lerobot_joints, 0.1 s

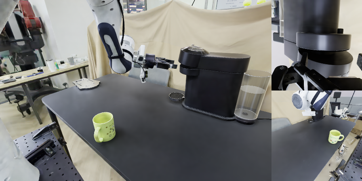R joints -17 42 34 -105 -120 102 135, 759 -42 239, 65 -74 -19, 75 66 -2, 84. Camera 101 -439 446, 61 67 -42, 72 -69 -7
{"j1.pos": -17.1, "j2.pos": 42.5, "j3.pos": 33.8, "j4.pos": -105.1, "j5.pos": -120.2, "j6.pos": 102.0, "j7.pos": 134.8, "grip.pos": 100}

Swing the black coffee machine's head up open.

{"j1.pos": -16.1, "j2.pos": 46.2, "j3.pos": 31.7, "j4.pos": -103.3, "j5.pos": -122.3, "j6.pos": 100.3, "j7.pos": 138.2, "grip.pos": 100}
